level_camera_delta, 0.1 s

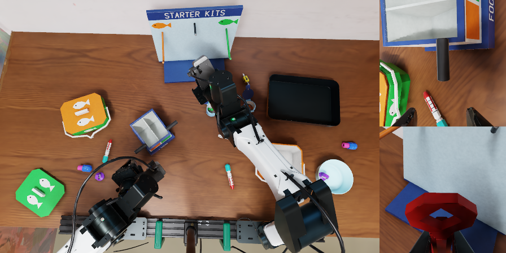R 30 665 341, -36 47 81, 85 -21 49, 13. L -177 742 63, -9 71 70, 44 66 -61, 35. Camera 874, 0 97 25, 100 0 0

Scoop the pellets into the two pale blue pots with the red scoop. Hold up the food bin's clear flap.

R499497522496529511487 L500500500500500500501
